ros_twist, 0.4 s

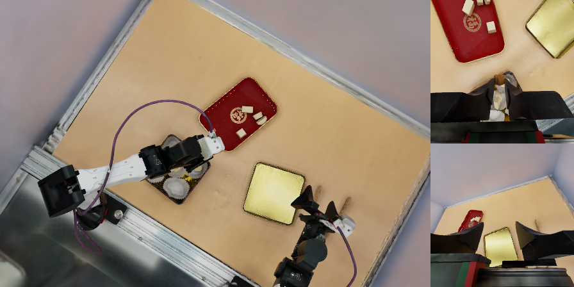R 361 -277 235, 98 6 -20, -2 -94 -34, 81. L 300 84 98, 53 -39 -75, -56 -83 4, 26. Camera 183 -42 1485, 12 8 -99, 52 -85 0

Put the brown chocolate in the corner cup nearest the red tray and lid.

right_twist: {linear: {x: 0.000, y: 0.000, z: 0.000}, angular: {x: 0.00, y: 0.00, z: 0.00}}
right_gripper: {position: 0.081}
left_twist: {linear: {x: -0.067, y: 0.012, z: -0.066}, angular: {x: 0.17, y: 0.10, z: -0.17}}
left_gripper: {position: 0.014}
